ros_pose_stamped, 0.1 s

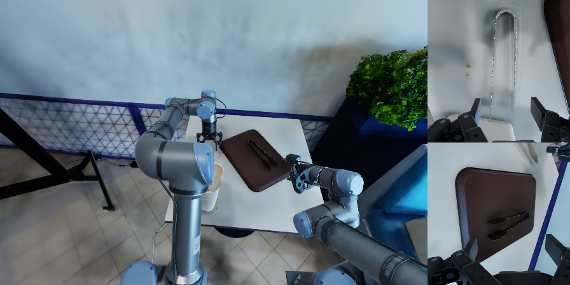R 452 -240 942, 61 36 -70, 60 37 71, 87. L 627 119 848, -38 -3 -92, 7 -100 0, 66. Camera -61 75 1702, 65 2 -76, 4 -100 1
right_pose: {position: {x: 0.4517, y: -0.2403, z: 0.9416}, orientation: {x: 0.453, y: 0.804, z: 0.335, w: 0.192}}
right_gripper: {position: 0.0873}
left_pose: {position: {x: 0.6267, y: 0.1188, z: 0.8479}, orientation: {x: 0.980, y: 0.035, z: -0.194, w: 0.009}}
left_gripper: {position: 0.0662}

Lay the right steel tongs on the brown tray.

right_pose: {position: {x: 0.4516, y: -0.2401, z: 0.9415}, orientation: {x: 0.453, y: 0.803, z: 0.335, w: 0.192}}
right_gripper: {position: 0.0876}
left_pose: {position: {x: 0.6125, y: 0.1176, z: 0.8268}, orientation: {x: 0.981, y: 0.033, z: -0.191, w: 0.007}}
left_gripper: {position: 0.0659}
